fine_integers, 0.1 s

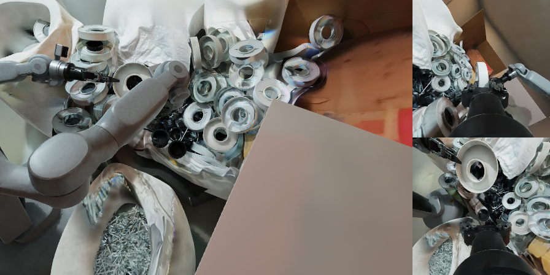R 505 -365 258, -5 24 -97, 92 -37 -14, 91. L 515 -142 307, 49 -87 -6, -48 -33 82, 34. Camera 226 -805 1119, 35 29 -89, 64 -77 0
50471,-36461,25836,-24209,-16024,-1325,9074,51452,-14209,30713,17007,-831,8594,3426

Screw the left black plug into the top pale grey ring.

50657,-36886,21956,-22767,-18202,1543,9160,51438,-14225,30706,17007,-832,8590,0
